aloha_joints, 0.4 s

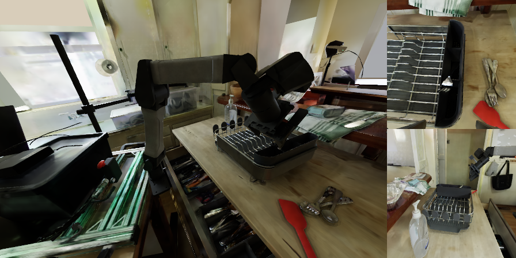R joints -46 105 102 -54 -31 -34, 348 -263 228, 69 3 -72, -2 -100 -6, 74. Camera 3 -467 452, 37 82 -43, 89 -45 -11
[-0.801, 1.839, 1.781, -0.951, -0.542, -0.597, 1.00]

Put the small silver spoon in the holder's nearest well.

[-0.847, 1.925, 1.853, -1.012, -0.584, -0.670, 1.00]
